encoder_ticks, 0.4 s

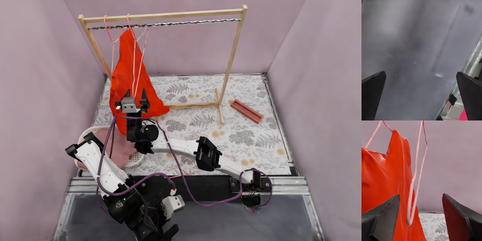R joints 77 147 138 70 60 -60, 285 215 400, 90 4 44, 2 -100 3, 57. L joints -138 68 64 -59 -23 -75, -179 97 189, -3 -58 -82, -84 -43 34, 93. Camera -190 25 961, 51 2 -86, 0 -100 -2
2923,3718,3620,2846,2735,1368,57,474,2818,2780,1372,1781,1199,93

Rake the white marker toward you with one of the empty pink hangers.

2900,3707,3607,2813,2719,1417,56,474,2818,2780,1372,1781,1199,93
